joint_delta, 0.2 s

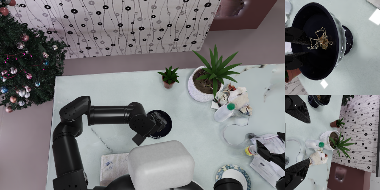R joints 23 -24 -72 -151 5 75 97, 263 -454 370, 76 29 -59, 34 -94 -2, 92. L joints -73 25 -96 -106 -69 -39 -60, 400 -48 110, 41 -21 -89, 68 72 14, 18. Camera 57 34 1291, 37 2 -93, 4 -100 0

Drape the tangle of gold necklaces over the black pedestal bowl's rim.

L501496498506503497498494
